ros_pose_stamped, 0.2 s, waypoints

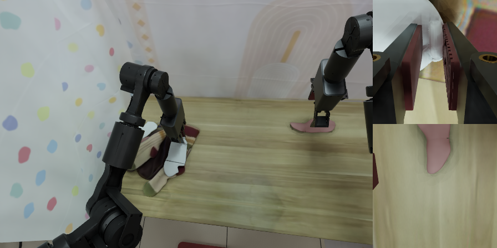R 622 -266 155, 12 -18 -98, -99 0 -12, 84. L 553 164 33, 2 0 -100, 99 -14 2, 14. Camera 246 18 807, 42 15 -89, 12 -99 -11
right_pose: {position: {x: 0.6219, y: -0.2657, z: 0.1550}, orientation: {x: 0.698, y: -0.708, z: 0.107, w: 0.020}}
right_gripper: {position: 0.0838}
left_pose: {position: {x: 0.5533, y: 0.1636, z: 0.0330}, orientation: {x: 0.754, y: 0.657, z: 0.007, w: 0.007}}
left_gripper: {position: 0.0141}

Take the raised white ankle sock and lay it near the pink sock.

right_pose: {position: {x: 0.6194, y: -0.2520, z: 0.1602}, orientation: {x: 0.700, y: -0.706, z: 0.105, w: 0.024}}
right_gripper: {position: 0.0852}
left_pose: {position: {x: 0.5437, y: 0.1654, z: 0.0531}, orientation: {x: 0.751, y: 0.661, z: 0.005, w: 0.001}}
left_gripper: {position: 0.0000}
